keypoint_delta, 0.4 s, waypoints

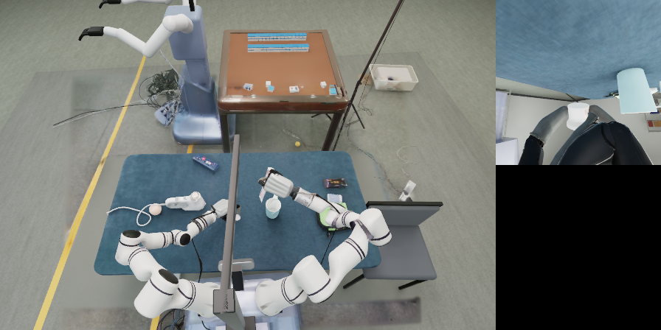R 74 982 590, -35 72 60, -90 -43 -2, 14, tips -14 99 112, -31 114 141, -28 70 86, -43 79 73, -62 80 69. L -72 1214 509, 74 58 -34, 45 -6 89, 23, tips 17 95 115, 43 114 142, 33 79 77, 44 85 63, 57 82 49. Camera 1310, -1 83 56, 100 1 0

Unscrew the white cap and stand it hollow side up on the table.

R496528488516483523539498524t500500500i500500500m500500500 L495548486491500480506495509t500500500i500500500
